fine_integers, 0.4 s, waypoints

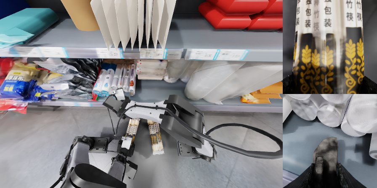R 295 152 207, 71 20 -67, 34 -94 8, 28. L 18 104 40, 56 -12 -82, -21 -98 0, 68. Camera 36 5 740, 50 2 -87, 3 -100 0
29453,15227,20732,-27660,-5312,-12388,2832,1775,10386,3993,29243,-3083,9272,6802

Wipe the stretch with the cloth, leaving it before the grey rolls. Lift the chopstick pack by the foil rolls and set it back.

29930,17027,20933,-26954,-4851,-12411,0,1771,10362,3994,29233,-3073,9270,2749
